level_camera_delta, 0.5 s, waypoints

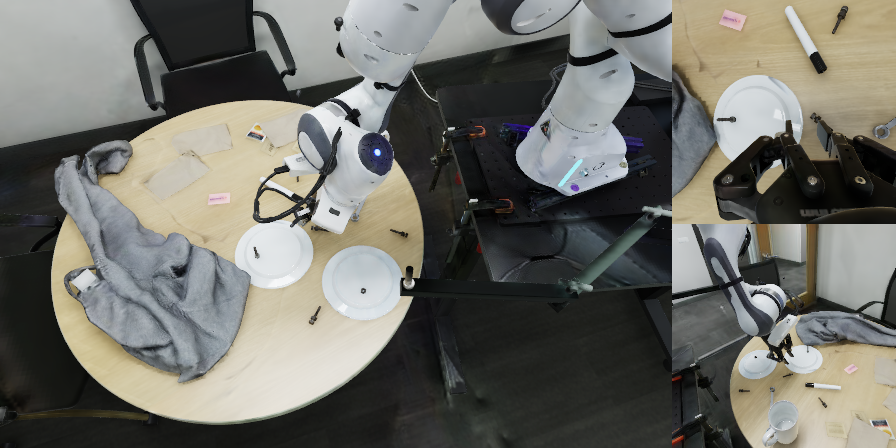R -60 838 543, -37 90 23, 84 22 50, 37. Camera 925, 0 85 53, 100 0 0

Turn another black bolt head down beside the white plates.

R524498511529455502499
